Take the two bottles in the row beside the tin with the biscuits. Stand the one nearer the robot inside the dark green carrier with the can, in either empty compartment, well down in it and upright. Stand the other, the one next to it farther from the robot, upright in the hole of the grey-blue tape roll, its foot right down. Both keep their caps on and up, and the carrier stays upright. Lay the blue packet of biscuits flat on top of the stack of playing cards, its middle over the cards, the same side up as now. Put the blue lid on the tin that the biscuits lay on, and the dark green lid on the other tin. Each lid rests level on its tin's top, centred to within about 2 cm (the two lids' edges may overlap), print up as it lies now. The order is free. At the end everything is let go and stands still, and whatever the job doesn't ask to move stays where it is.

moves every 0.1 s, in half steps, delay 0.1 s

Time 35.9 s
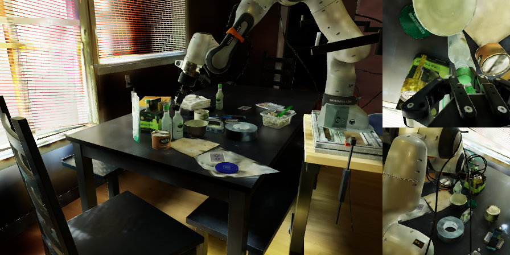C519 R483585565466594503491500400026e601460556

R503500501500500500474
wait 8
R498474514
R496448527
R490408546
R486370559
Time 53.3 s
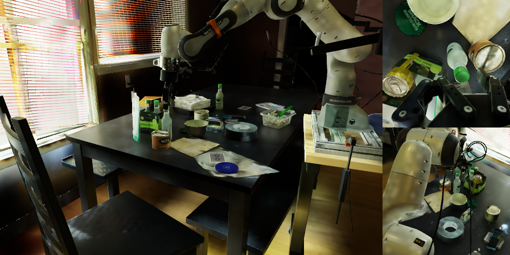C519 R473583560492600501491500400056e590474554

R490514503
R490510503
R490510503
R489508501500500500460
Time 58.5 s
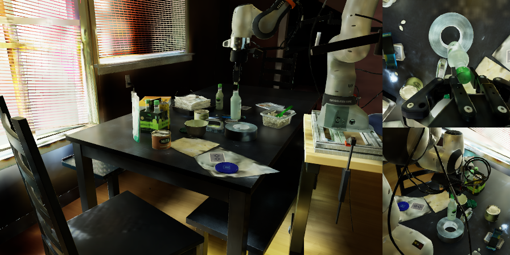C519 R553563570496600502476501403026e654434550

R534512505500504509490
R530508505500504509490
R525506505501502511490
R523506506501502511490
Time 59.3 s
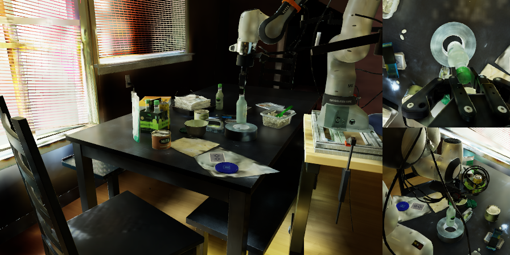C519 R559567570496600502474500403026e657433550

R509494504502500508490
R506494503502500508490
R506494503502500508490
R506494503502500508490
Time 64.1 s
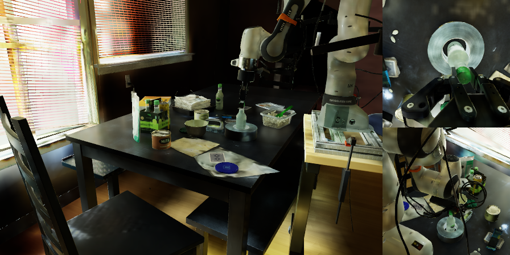C519 R560584571492600502475500403026e643435553

R506500499500502500530
R504498498500502500530
R504498498500502500521
R505498497500502500512
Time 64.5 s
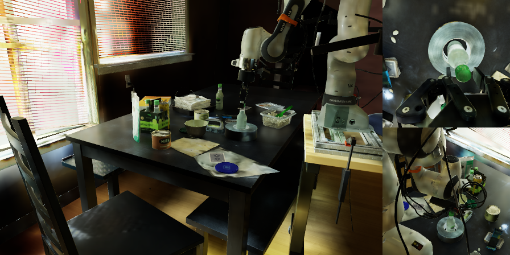C519 R561584571492600502475500403048e643435553

R505498497
R504498498
hold
hold
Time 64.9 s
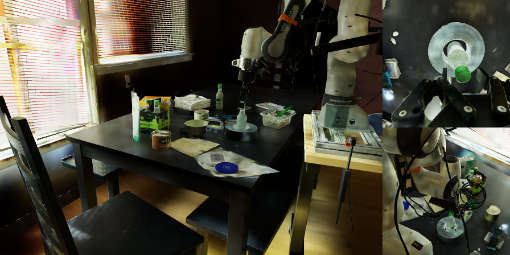C519 R561584571492600502474500403056e644435553

hold
hold
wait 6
R501468497
R504438495
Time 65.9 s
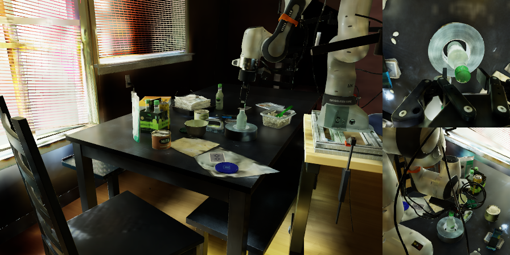C519 R561584571492600503474500403056e645435552

R499410464499500498532
R496392432498500496532
R488426409498500496529
R485468397498500496520
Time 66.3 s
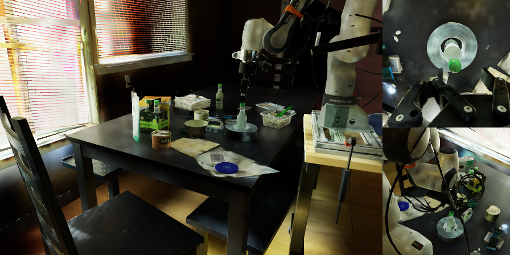C519 R560574567492600503474501403073e653434550

R485508397495500496511
R489526420495502494500
R485540424494502492500
R480548423495502494500
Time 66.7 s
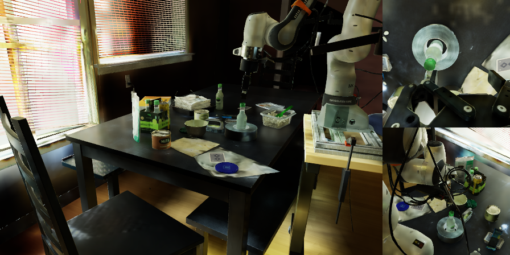C519 R559571554492600504475502403088e656433547

R470556412495502494500
R469550424495502496500
R466554423495500496500
R464556422
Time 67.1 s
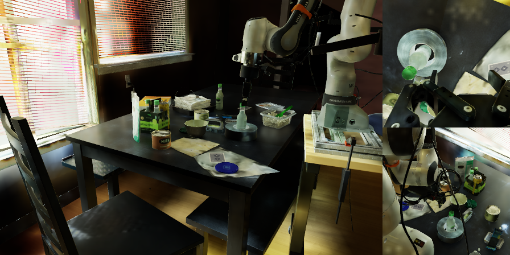C519 R558577544494600503474501403088e649434546

R463560416
R468552426
R469556424495500496500
R467558420495502496500
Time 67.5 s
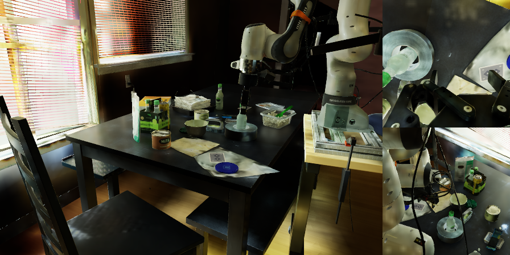C519 R555583533494600503475501403088e640436546

R463562413497502495500
R468554426
R468558422
R467560420
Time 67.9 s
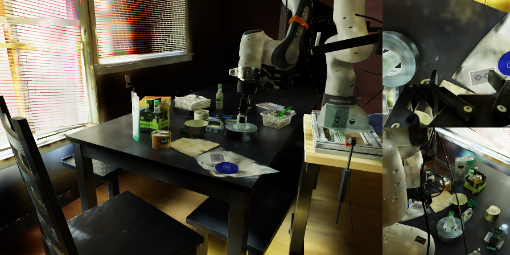C519 R553589523496600502474501403088e631439544

R466564414497500495500
R471558427
R468560426
R467564425
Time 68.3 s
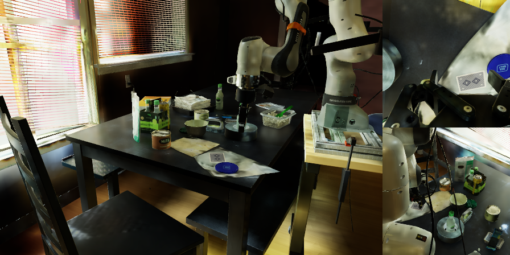C519 R551595513497600501474500403088e623443541

R468568417
R471560432
R472564429500500496500
R469566428
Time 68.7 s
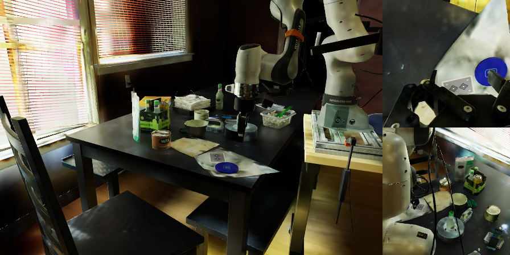C519 R548601502498600500474500403088e615448537

R467568425
R471562436
R474560441
R476554449
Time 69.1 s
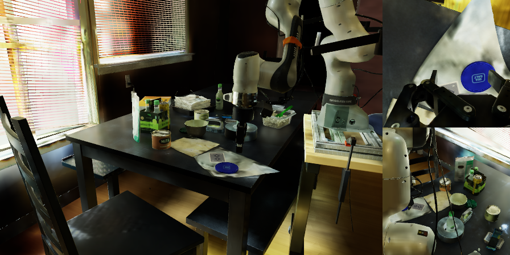C519 R546607492499600499474499403088e609454533

R477550456
R478546462501500497500
R481542469
R483538475
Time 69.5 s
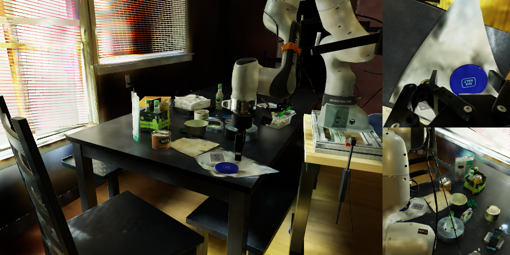C519 R544612485499600499474499403088e605458529

R486534478
R491532478
R491530478
R491530478
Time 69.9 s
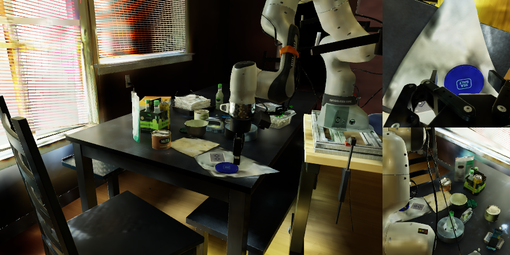C519 R543614483499600498474498403088e603461528

R491528482
R494524489
R495522494
R496520497
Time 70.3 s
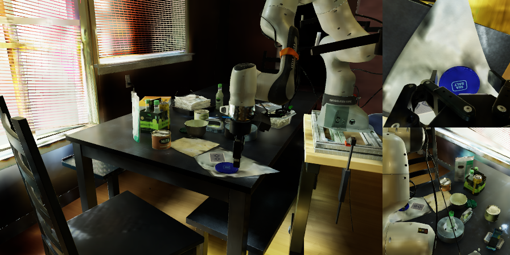C519 R542615480499600498475498403088e602462526

R496518500
R496518500
R497516499
R499512498
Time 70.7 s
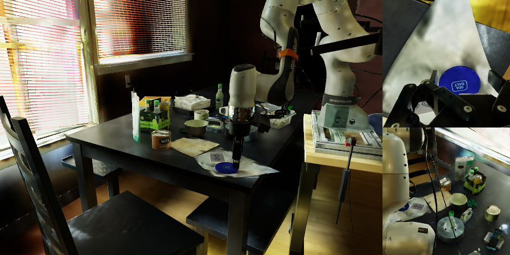C519 R542616480499600499475499403088e602463526

R499506498
hold
hold
R503496501
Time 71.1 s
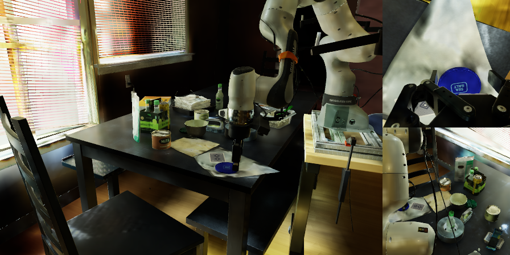C519 R541618480500600500475500403088e601464524

R503498501
R504498500
R504498500
R503498501
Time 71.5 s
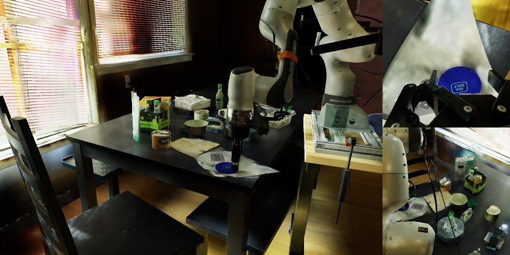C519 R541618480500600500474500403088e601464524

R503498501
R503498501
R503498501
R503498501
R503498501
R503498501
R503498501
R503498501
R503498501
R503496501
R502496499
R500496500
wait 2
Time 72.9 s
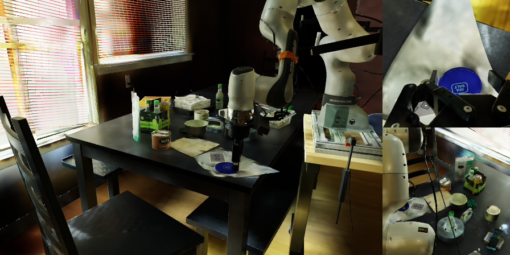C519 R541618480500600500474500403088e601464524

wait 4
R500506500
R500512500
R498518501
R497524499
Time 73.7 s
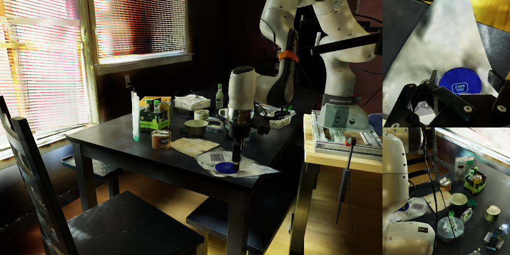C519 R542618480500600500474500403088e601464524

R495528498
R492528497
R492532497
R487534498
